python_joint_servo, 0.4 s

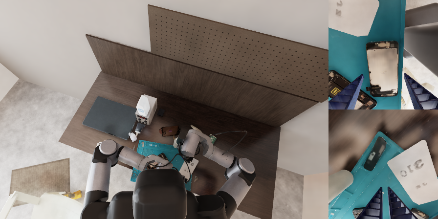R joints -47 -52 41 -119 -66 99 37, 294 -160 41, 0 0 -100, -88 -47 0, 12. L joints -80 22 -78 -121 67 87 74, 164 -53 40, -3 -12 -99, -98 20 0, 77. Camera 67 -30 1216, 42 -2 -91, -3 -100 1
right.servo_j([-0.816, -0.899, 0.721, -2.079, -1.160, 1.722, 0.650])
right.gripper.move(0.012)
left.servo_j([-1.401, 0.377, -1.363, -2.108, 1.178, 1.516, 1.300])
left.gripper.move(0.077)

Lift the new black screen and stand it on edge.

right.servo_j([-0.824, -0.912, 0.786, -2.053, -1.140, 1.662, 0.646])
left.servo_j([-1.404, 0.377, -1.364, -2.107, 1.180, 1.518, 1.301])
left.gripper.move(0.078)
